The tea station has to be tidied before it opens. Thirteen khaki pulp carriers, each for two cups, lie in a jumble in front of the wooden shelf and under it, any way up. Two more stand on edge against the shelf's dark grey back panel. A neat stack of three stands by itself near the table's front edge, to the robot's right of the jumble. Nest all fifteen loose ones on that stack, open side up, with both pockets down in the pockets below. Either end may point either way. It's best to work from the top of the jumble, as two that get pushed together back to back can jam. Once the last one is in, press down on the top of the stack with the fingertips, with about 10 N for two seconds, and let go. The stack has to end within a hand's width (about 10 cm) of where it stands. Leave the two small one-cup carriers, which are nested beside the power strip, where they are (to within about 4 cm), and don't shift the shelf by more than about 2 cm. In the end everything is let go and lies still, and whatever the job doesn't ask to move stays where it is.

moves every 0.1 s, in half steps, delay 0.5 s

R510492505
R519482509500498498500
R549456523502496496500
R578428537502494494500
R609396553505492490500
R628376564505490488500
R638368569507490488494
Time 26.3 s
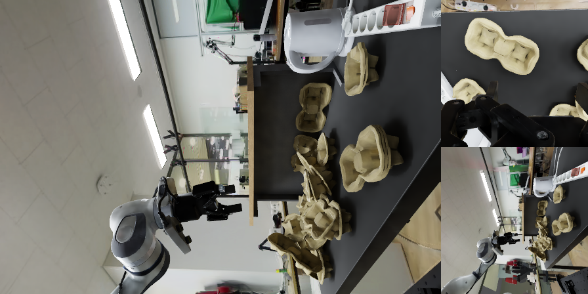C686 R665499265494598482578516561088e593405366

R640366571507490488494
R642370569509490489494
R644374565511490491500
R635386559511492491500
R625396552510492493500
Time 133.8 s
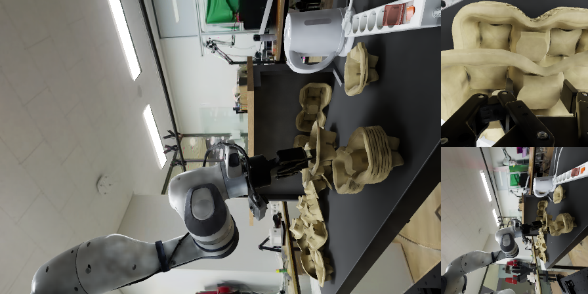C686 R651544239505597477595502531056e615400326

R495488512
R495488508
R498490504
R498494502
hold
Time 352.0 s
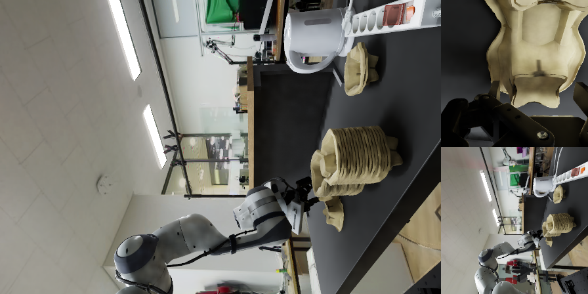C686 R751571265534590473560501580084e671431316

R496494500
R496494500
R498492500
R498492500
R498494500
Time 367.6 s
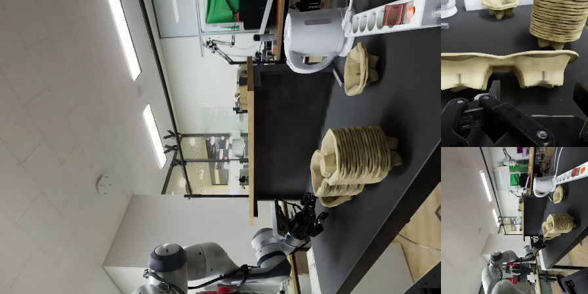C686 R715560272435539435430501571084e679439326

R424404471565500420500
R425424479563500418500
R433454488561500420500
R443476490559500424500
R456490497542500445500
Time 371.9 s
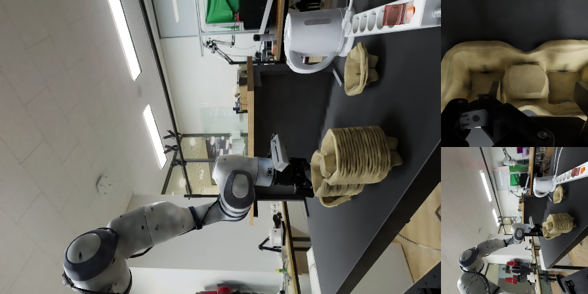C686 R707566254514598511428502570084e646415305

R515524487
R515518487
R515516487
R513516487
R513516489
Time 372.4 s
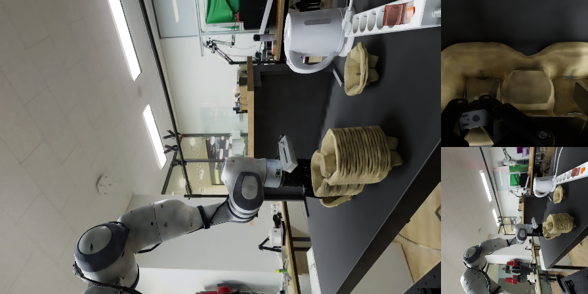C686 R708571255513599510428502569084e648418302

R513516489
R511516489500500498460
R507514490500500498460
R502510494500500498460
R500504498500500500460
R498494502500500500460
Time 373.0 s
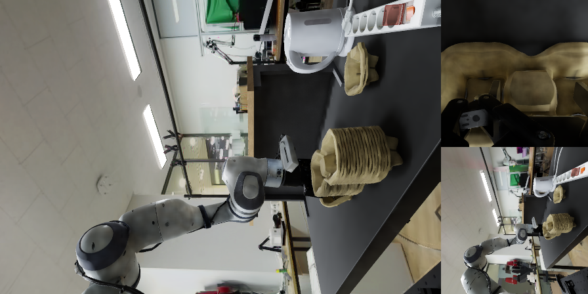C686 R709571254514599510428503569084e649419302

R498494504500500500460
R498494504500500500460
R498494504
R498494504
R498494504
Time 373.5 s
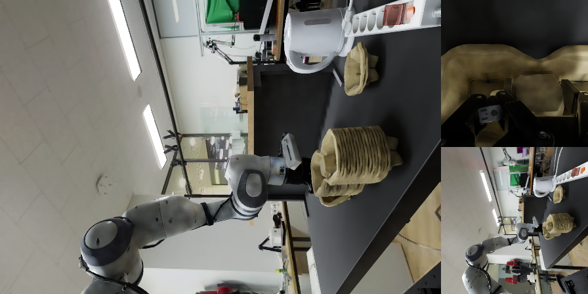C686 R710573253514598510428503569058e649420300

R498494504
R495486508
R491478509
R483454521
R472430532
R457404543502504502490
R445384553506508504490
R429362546513526511490
R416346535519544517490
R397330515528570528490
R384322503534590536490
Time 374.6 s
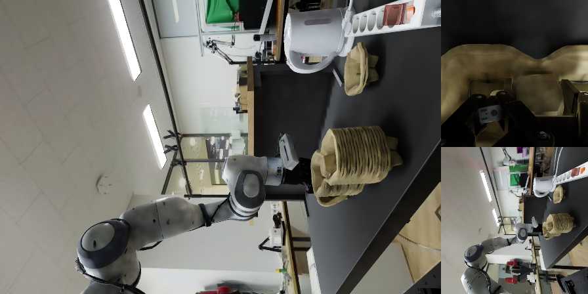C686 R709567254516598510427505569058e645416305

R376334494535604546490
R375346486535610552490
R377380480534612560490
R379406476532612566490
R382442472529610574490
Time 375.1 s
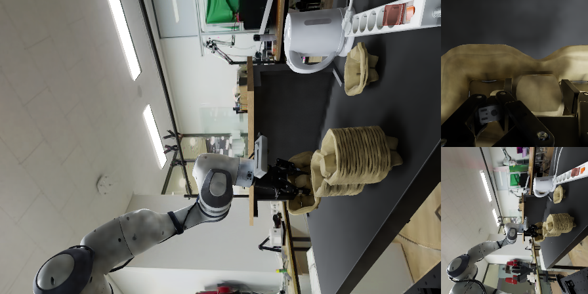C686 R698543257511597520451488586058e633406315

R384468470527606578490
R384502468525604584490
R384528464524602590490
R392550465520590587490
R402560466517580583490
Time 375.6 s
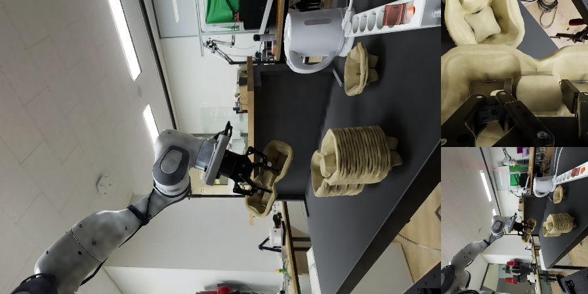C686 R676519255500592539527462589058e623402320

R424552471512558569490
R441538478509540555490
R461514485506522536490
R473496490502512526490
R478484493501506518490
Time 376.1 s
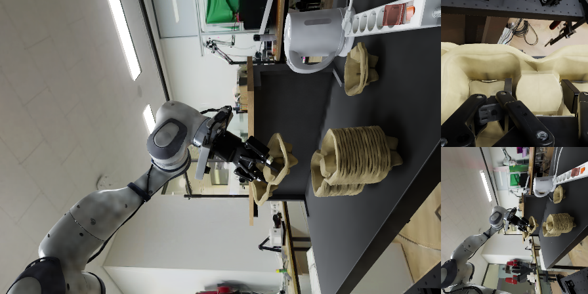C686 R656525250489581557589482542058e627407309

R478480495499504516490
R478482497499502514490
R478484499499502514490
R482488499499502512490
R490492499499500508490
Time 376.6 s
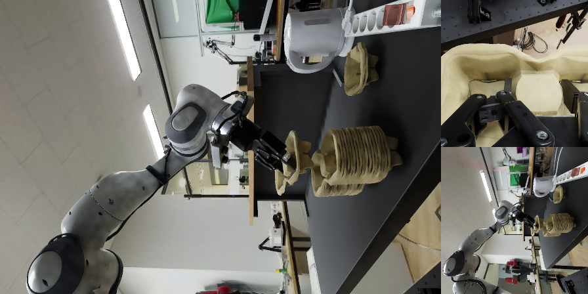C686 R653530248486577562595494530058e631411302

R496494502
hold
hold
hold
hold
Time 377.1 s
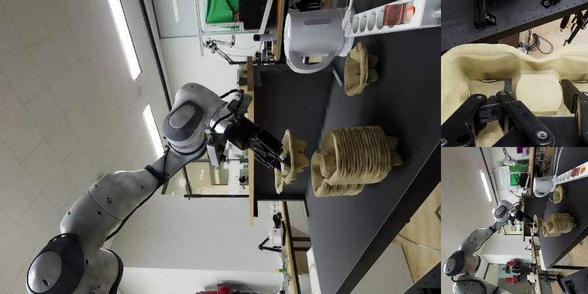C686 R650528248482576562596499529058e632411302

hold
hold
hold
hold
hold
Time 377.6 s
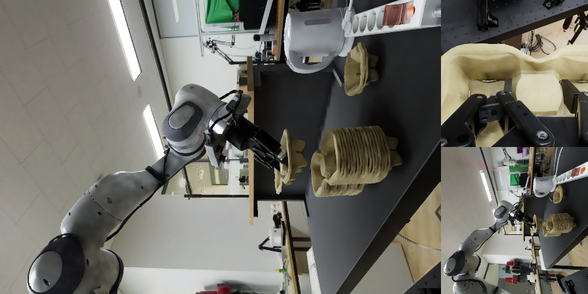C686 R650528248481576562596500530058e632411302

R498518502500498500490
R494534504502494502490
R492558503502492504490
R494580504502490506490
R498596500500492504490
R500602498500494502490
R500592498
R500580496
R502564496
R506554496500498494490
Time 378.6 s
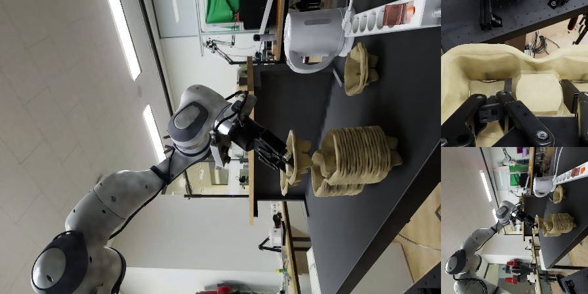C686 R649534249477575562595503532058e634413300

R508542499501498492490
R510536499499498492490
R510530497499500492490
R510526499499500492490
R510524501501500492524
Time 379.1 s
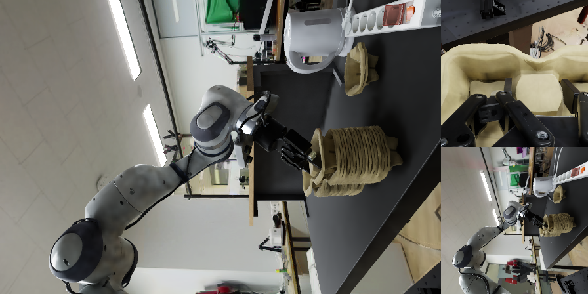C686 R648546249474574562594506533058e638418295

R510526501501500492524
R510526501501500492524
R510526501501500492519
R510526501501500492507
R510524501501500492500
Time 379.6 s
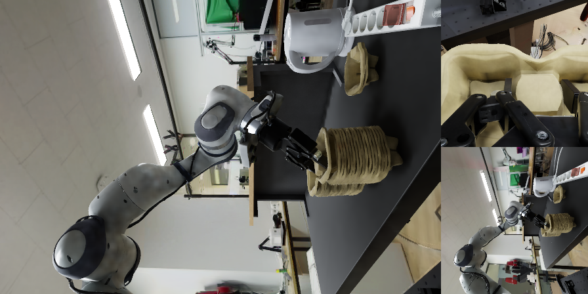C686 R648547248474574561594506534060e639419294

R510522501500502494500
R508516503
R504508502
hold
hold
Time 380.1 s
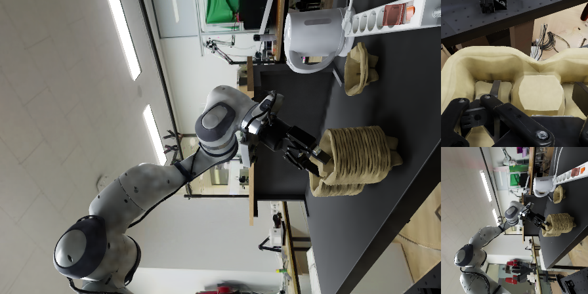C686 R648549248474575561594505535082e639419294

R502496500
R502496500
R502496500
R502494500
R500494500
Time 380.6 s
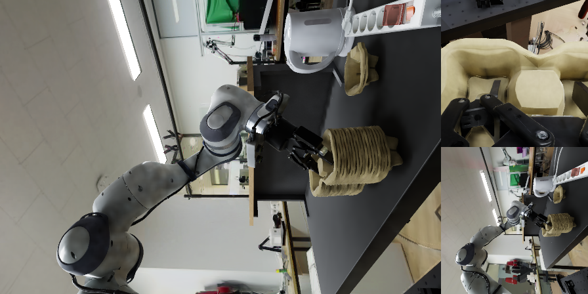C686 R649551248476575562594503533082e639420293

R500494500
R500494500
R500496500
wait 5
R500484498
R502470494
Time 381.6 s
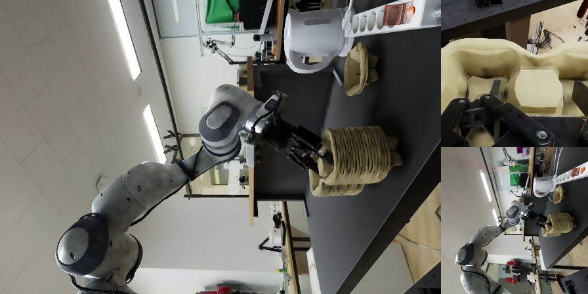C686 R649550248477576561594502533082e638419294

R505442484
R508416476
R506422476496500500460
R501440478492500499460
R495464486484500499460
R488482495478500499460
R486492501470500496460
R484494507462500494460
R481490511460500493467
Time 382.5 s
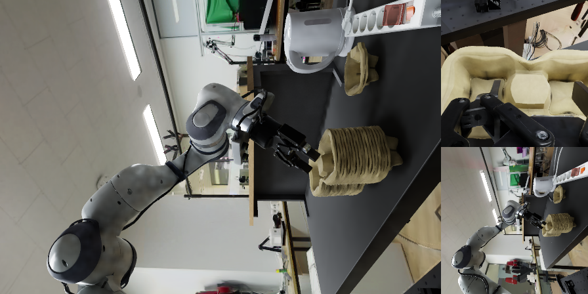C686 R652540245480578559594500533059e635415298

R481486513458500493482
R483486513458500493500
R485486511456500491500
R485488511456500491500
R487488511458500491500
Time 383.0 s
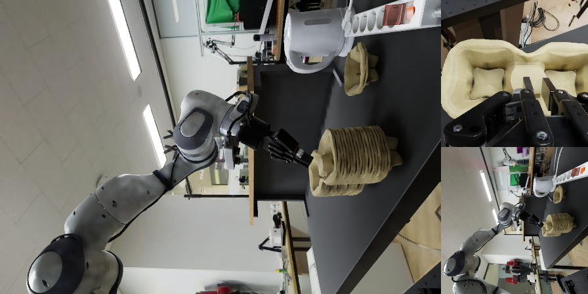C686 R652539243486588546595499531003e630409305

R487486509460500491500
R490486507461500489500
R492486505466500492500
R494488506472500492500
R496492504482500497500
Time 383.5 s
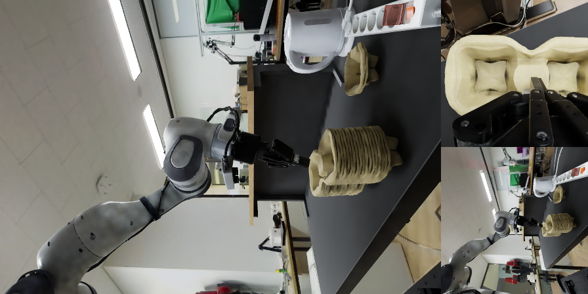C686 R650538244495598520595499530000e619402320

R496496500488500499500
R494506496492500501500
R495514492494500504500
R495518490
R495522490
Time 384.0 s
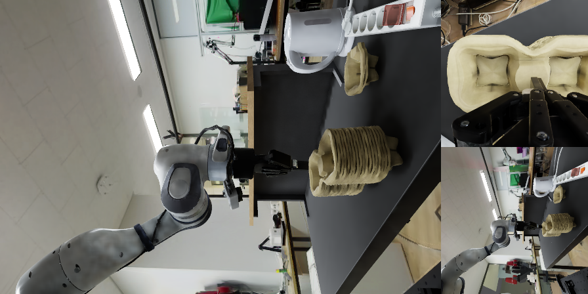C686 R650537246501600503595498530000e611399329

R495522488
R497524486
R497526484
R499526484
R499528484
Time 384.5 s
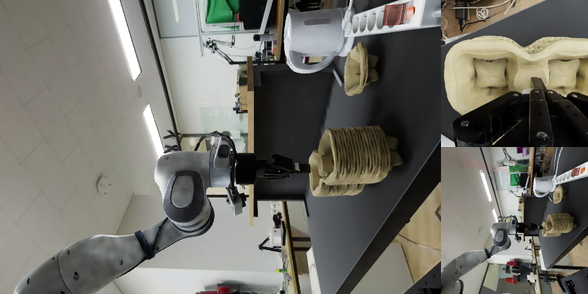C686 R650538247502600501596497529000e610399330

R499528486
R501524486
R501520486
R503514486
R503512486
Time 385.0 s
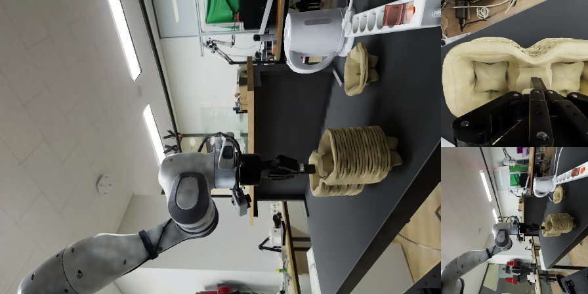C686 R649541247502600500596498529000e612399329

R503512486
R503512486
R503512488
R501512488
R501512488
